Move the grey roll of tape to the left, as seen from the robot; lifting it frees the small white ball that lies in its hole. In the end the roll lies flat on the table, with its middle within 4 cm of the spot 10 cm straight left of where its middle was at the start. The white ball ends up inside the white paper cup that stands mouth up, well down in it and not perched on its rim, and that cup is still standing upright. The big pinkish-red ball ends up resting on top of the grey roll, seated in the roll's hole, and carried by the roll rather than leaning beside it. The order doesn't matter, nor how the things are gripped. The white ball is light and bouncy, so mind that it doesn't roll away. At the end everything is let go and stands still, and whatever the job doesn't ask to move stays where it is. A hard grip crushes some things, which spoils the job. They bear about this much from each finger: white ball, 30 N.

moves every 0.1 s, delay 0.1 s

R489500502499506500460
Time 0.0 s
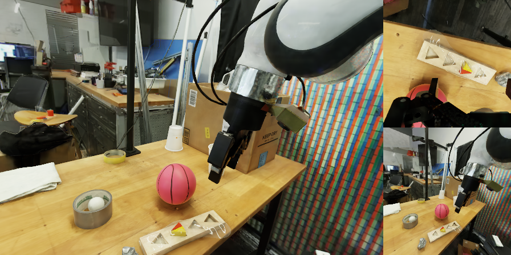C518 R520559343485599502446493416082e616465264

R478500504499513499460
R465501506498520499460
R454500508498524498462
R449502511497526498471
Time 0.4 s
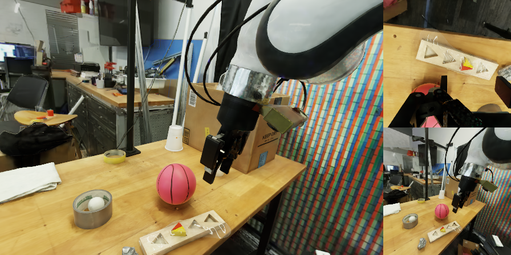C518 R516559344486599503436494423056e612463265

R448503513496527498481
R448505515496528498491
R449506516496528498500
R448507515496528498500
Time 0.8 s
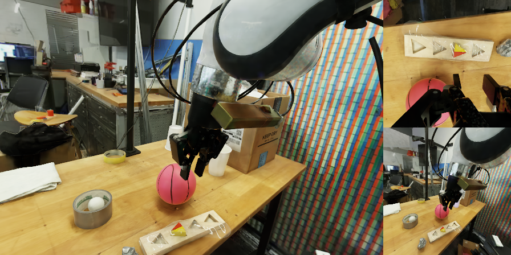C518 R503560345489599505418494442032e600458272

R448508515496528498500
R449509515496528498500
R449510516497528498500
R450511517497528497500
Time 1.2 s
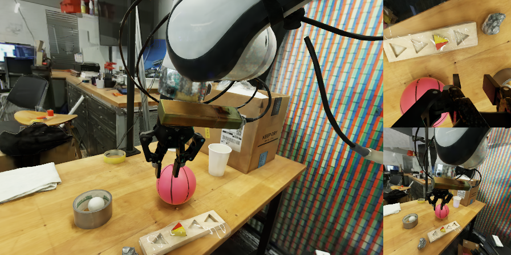C518 R490563347491600504406493467032e587456280

R451512517498527497500
R451513517498527497500
R451514517498527497500
R451515516497528497500
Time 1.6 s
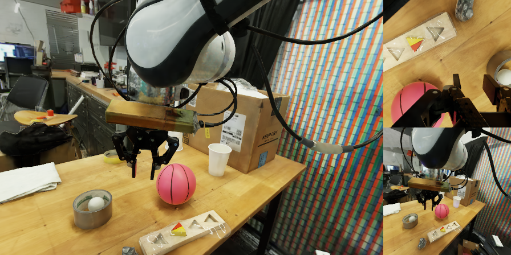C518 R477566350494600504400494494032e576457290

R452516516497528497500
R465512513497520497500
R469511511497518496500
R473509509498517496500
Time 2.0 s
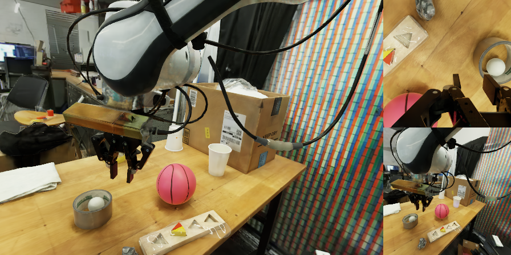C518 R465571353495600502402495518032e566460300

R474508508498517496500
R480505505499512497500
R482505504499510497500
R485504504499510496500
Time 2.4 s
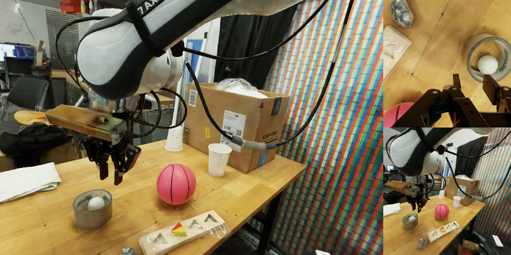C518 R458574355496600501405496532032e560463305

R487504504499509496500
R488503505499508497500
R489503505499508497500
R490503505499507497500
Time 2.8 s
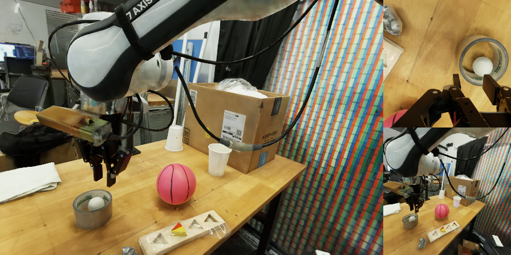C518 R454575355497600500408497539032e557465308

R490503505500507496500
R491503505500506496500
R494502504500505497500
R497501504500503497500
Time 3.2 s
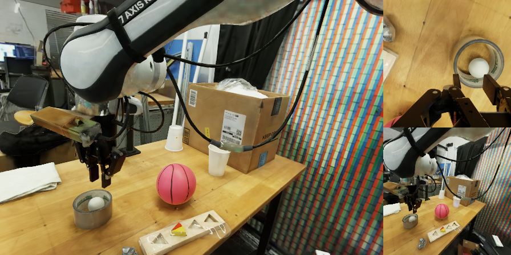C518 R451577355498600500411498545032e555466310

R500499505500502497500
R501498504500502497500
R501498504500501497500
R501498503500501497500
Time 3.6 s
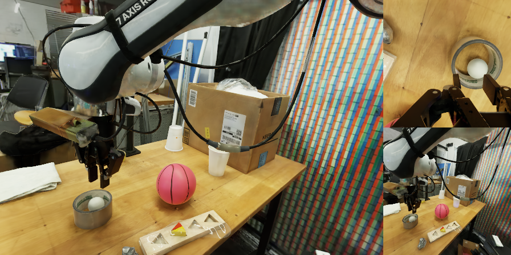C518 R451577356498600500411498546032e554467310

R500499503
R499500502
hold
hold
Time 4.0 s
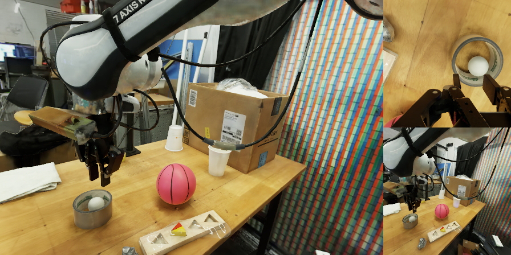C518 R451576356500600500411500546032e553467311

hold
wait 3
R505507497
R509515494
R512527491
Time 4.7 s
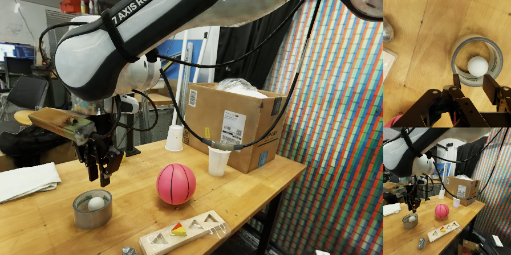C518 R451577357500600499411501547032e553468311

R513534490
R510533492
R507530495
R504525497502500503500
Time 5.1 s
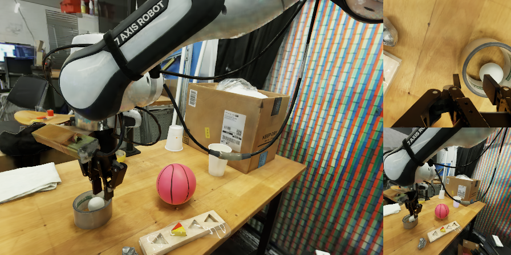C518 R454585354503600498411503546032e552468312

R502521499502500503500
R502518499502500503500
R501514499
R501512499
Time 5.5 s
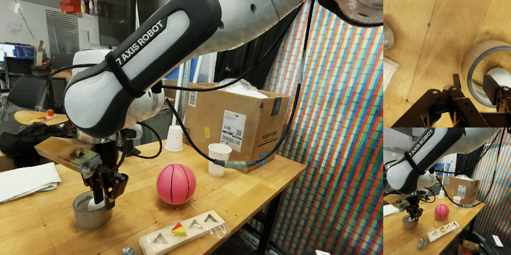C518 R455591354502600499411503546032e550469313

R501511499
R501512499
R501513499
R501511499
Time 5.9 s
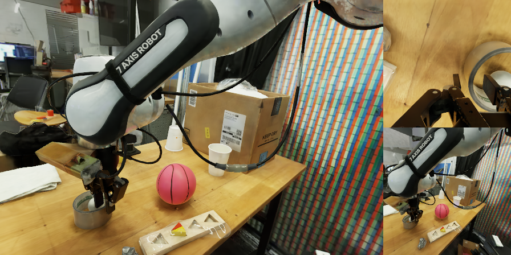C518 R455594354502600499411502546032e550470313

R500508499
R500505499
R500503499
R501503499
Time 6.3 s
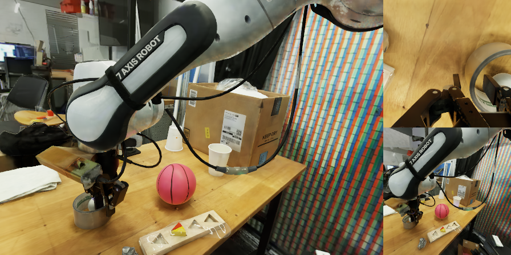C518 R455595354502600499411503546032e549471314

R501503500
R502502499
R502501499
R502499499
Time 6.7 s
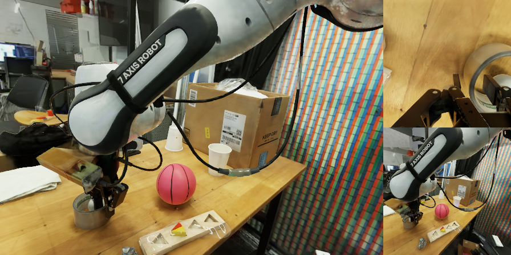C518 R454597354500600500411500546032e549471314

R502497500
R502496500
R502496500
R502497500
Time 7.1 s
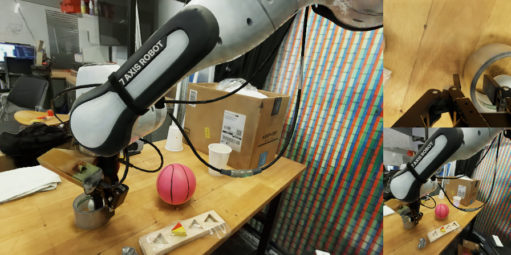C518 R454597354500600500411500546032e549471314

hold
hold
hold
hold
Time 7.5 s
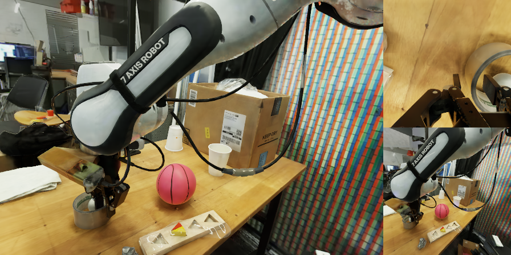C518 R455596354500600501411500546032e550470313

hold
R499501500499500500468
R499501500499500500468
R499501500499500500471
R499500500499500500480
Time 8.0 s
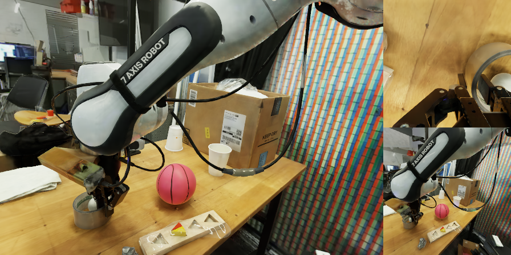C518 R455596354500600501411500546015e550470313

R499500500499500500490
R499500500499500500492
R499493500499500500492
R499485500499500500492
R499470501
R499457501
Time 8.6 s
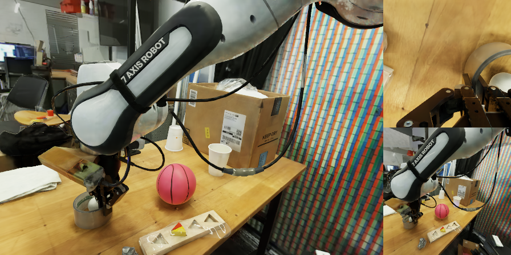C518 R455595354500600501411499546008e550470313

R492452492
R484452483
R475468471
R468483462
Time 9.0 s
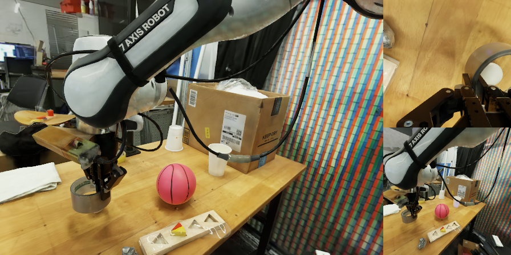C518 R453583353499600502412499547008e553467310

R473494467
R474510471
R475519477
R477522483
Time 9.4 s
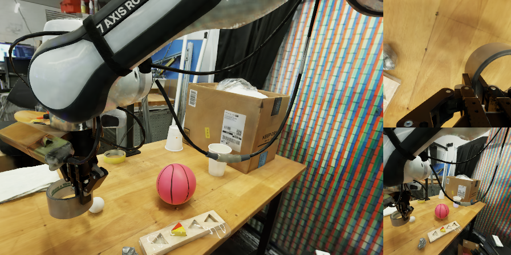C518 R447581343499600501411499546008e551467308

R480524489
R482523495
R485521500
R486518502
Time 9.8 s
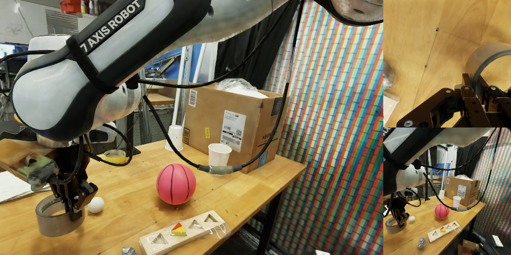C518 R444587339501600499411501546008e547470309

R487514502
R488511503
R488510503
R489510503
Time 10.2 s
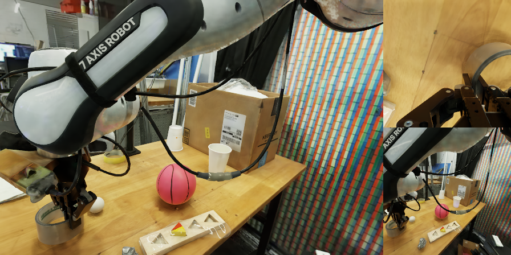C518 R444592339501600498411502546008e545472310

R489511503
R489511503
R490508503
R490505503
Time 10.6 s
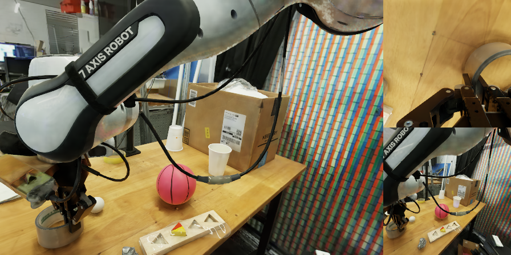C518 R443595339501600498411502546008e544473311

R490503503
R490502503
R490502503
R491502502
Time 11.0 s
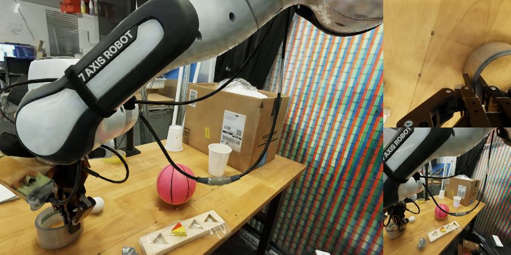C518 R443595339501600499411501546008e544473311

R494502501
R496501501
hold
hold
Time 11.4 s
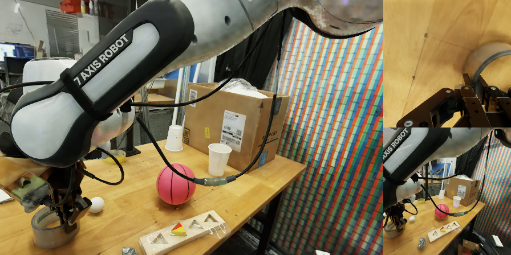C518 R441596339500600500411500546008e542474311

hold
hold
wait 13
R502500500500500499540
R502500500500500499540
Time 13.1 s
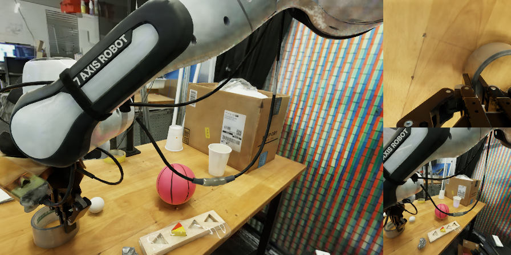C518 R441596340500600500411500546008e542474312

R502500500500500499540
R501500500500500500537
R501488500500500500528
R501478500500500500520
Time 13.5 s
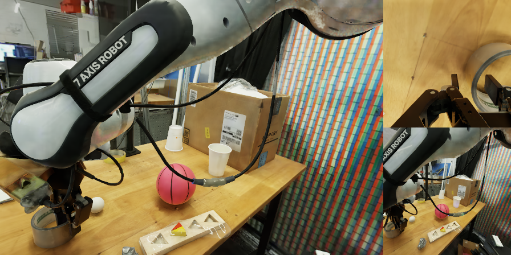C518 R441596339500600500411500546036e542474312

R503468512500503500511
R506460523500506499500
R509467535499511499500
R509477538498514500500
